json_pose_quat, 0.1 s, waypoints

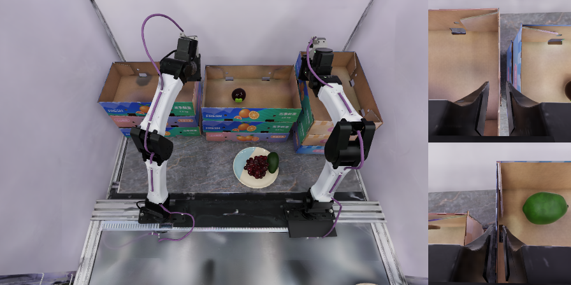R 558 -324 267, 91 -7 -40, -8 -100 0, 15. L 505 157 313, 77 -3 -64, -5 -100 -1, 25. Camera -180 47 955, 49 3 -87, -1 -100 -5
{"right": {"position": [0.558, -0.324, 0.267], "rotation": [0.022, 0.837, -0.034, 0.546], "gripper": 0.015}, "left": {"position": [0.505, 0.157, 0.313], "rotation": [0.007, 0.905, -0.024, 0.426], "gripper": 0.025}}

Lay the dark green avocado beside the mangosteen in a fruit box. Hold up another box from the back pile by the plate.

{"right": {"position": [0.541, -0.320, 0.318], "rotation": [0.025, 0.834, -0.040, 0.549], "gripper": 0.016}, "left": {"position": [0.505, 0.156, 0.313], "rotation": [0.010, 0.904, -0.026, 0.426]}}
